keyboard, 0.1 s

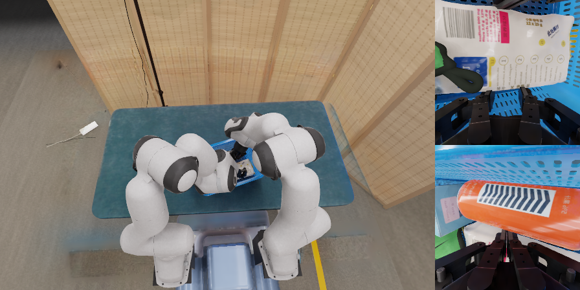R 73 1191 590, -39 87 -30, 83 47 29, 1. L 108 1193 481, 33 94 5, 89 -33 30, 34. Camera 1238, 0 86 50, 100 0 0

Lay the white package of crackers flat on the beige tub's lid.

R> r1 s1 x1 L> r1 w1
